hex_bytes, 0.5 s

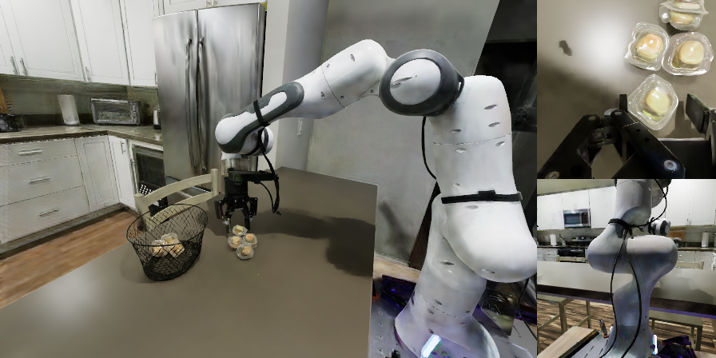R -69 386 597, 12 92 -38, -82 -13 -56, 62. Camera 408, 2 34 94, 100 -7 0

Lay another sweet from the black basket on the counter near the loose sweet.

92085354A86277F6854F3
